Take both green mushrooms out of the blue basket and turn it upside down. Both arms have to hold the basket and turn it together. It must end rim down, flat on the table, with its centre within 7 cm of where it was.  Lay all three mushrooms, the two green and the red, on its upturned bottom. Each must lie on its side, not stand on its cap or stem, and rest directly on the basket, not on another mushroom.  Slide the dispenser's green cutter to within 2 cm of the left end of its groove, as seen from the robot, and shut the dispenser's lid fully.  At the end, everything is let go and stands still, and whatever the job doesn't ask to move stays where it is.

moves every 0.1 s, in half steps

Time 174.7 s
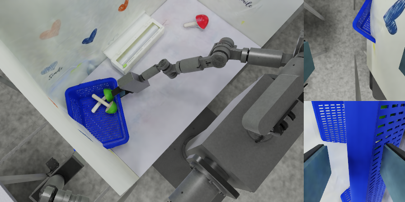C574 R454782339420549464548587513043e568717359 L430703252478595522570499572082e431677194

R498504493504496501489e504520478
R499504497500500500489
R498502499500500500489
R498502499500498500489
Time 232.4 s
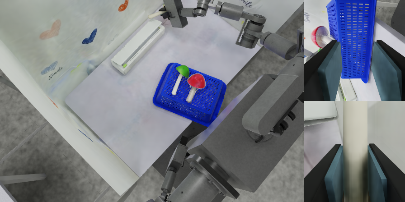C574 R512778459442565550463425554018e615726408 L538777284536541584484591462028e504742161

hold
hold
hold
hold
R513492499
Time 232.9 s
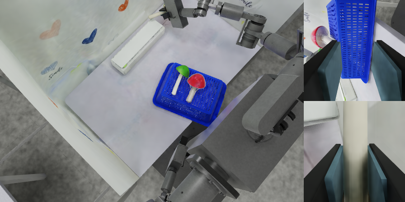C574 R513778458442565550463425554018e616727408 L538777284536541584484591462028e504742161

R525486496
R539478482496498499500
R551472466493498495500
R542478432485494484500e526478521
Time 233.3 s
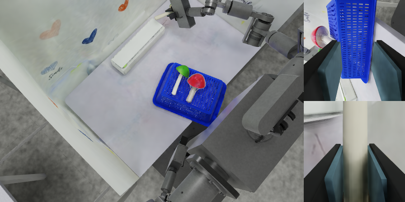C574 R522773452445570546459429557018e624726410 L538777284536541584484591462028e504742161

R525482398477488476500e497472518
R525480394477486476500
R526478390477484476500
R541476396479482475500
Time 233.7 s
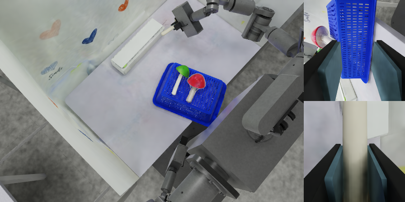C574 R530770428456586525441451564018e622721413 L538777284536541584484591462028e504742161

R552472402482478479500
R563470410486476480500e504500501
R574472415487474478500e506504500
R577472413486472480500
